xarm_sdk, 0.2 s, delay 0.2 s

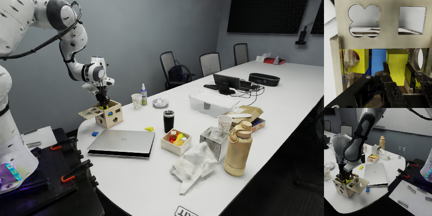R 480 432 131, -2 10 -99, -22 97 10, 29. Camera 128 -653 639, 56 70 -44, 77 -63 -1
arm.set_servo_cartesian([479.8, 432.5, 130.7, 174.2, -0.1, -167.2])
arm.set_gripper_position(278)

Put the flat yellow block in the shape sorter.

arm.set_servo_cartesian([482.3, 437.2, 121.6, 173.2, -0.1, -167.8])
arm.set_gripper_position(0)
